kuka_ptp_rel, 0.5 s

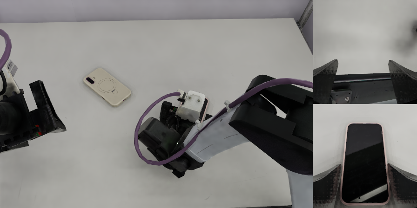R joints 56 116 48 7 69 58, 321 -100 18, 87 -38 -30, -40 -92 0, 82. L joints -8 50 47 -48 7 -27, 213 240 168, 56 -19 -80, 17 -92 34, 89. Camera -108 24 707, 58 -5 -81, -5 -100 2

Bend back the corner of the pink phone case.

R: PTP_REL {A1 -0.36, A2 -2.94, A3 -1.88, A4 3.13, A5 -1.54, A6 -3.04}
R: GRIP(62.4)
L: PTP_REL {A1 -0.78, A2 2.49, A3 2.11, A4 0.20, A5 1.78, A6 -1.79}
L: GRIP(49.1)
